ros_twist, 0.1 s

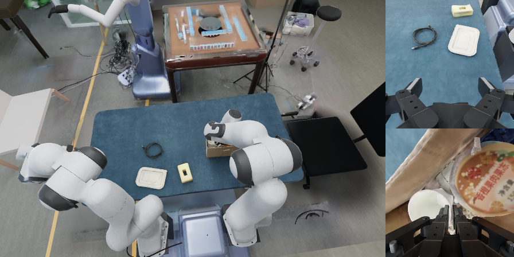R 436 -192 103, 1 19 -98, -70 -70 -15, 7. L 348 547 197, 1 -71 -71, -100 -2 0, 85. Camera -101 -3 1233, 50 -3 -86, -11 -99 -3

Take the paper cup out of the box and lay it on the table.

right_twist: {linear: {x: 0.000, y: 0.000, z: 0.000}, angular: {x: 0.00, y: 0.00, z: 0.00}}
right_gripper: {position: 0.007}
left_twist: {linear: {x: 0.000, y: 0.000, z: 0.000}, angular: {x: 0.00, y: 0.00, z: 0.00}}
left_gripper: {position: 0.085}
